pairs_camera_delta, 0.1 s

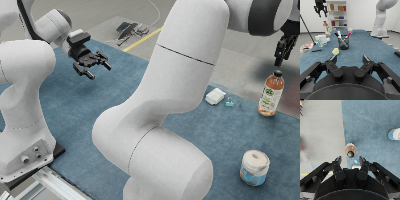R 459 -141 1051, -1 79 61, -65 46 -61, 60. L -197 -111 1228, 72 64 -27, -65 47 -60, 85. Camera 766, 0 -79 -61

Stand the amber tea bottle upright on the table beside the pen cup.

R: position x=-2 y=+14 z=+9 rotation rx=+0.1 ry=+0.1 rz=-0.1 grip=-1 | L: grip=+1
